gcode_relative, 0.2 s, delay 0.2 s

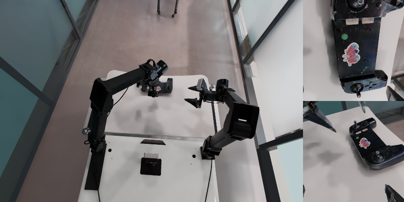R 302 -190 128, 25 90 -35, 94 -32 -14, 86. L 357 2 114, 32 -11 -94, 95 -3 32, 87. Camera -174 5 920, 47 2 -88, 6 -100 1

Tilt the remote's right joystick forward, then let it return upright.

M2
